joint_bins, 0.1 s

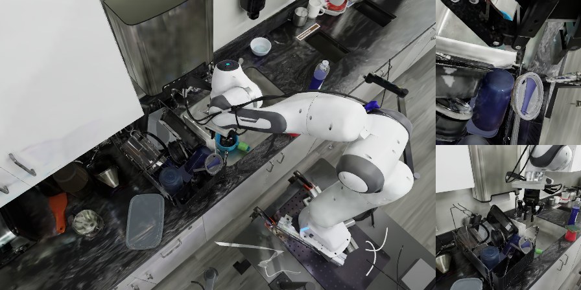R joints -10 -7 19 -128 17 117 73, 472 130 438, -9 21 -97, -96 -29 3, 35. Camera 49 510 1491, 34 -31 -89, -67 -74 0

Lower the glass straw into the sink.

130 130 131 129 127 129 136 101
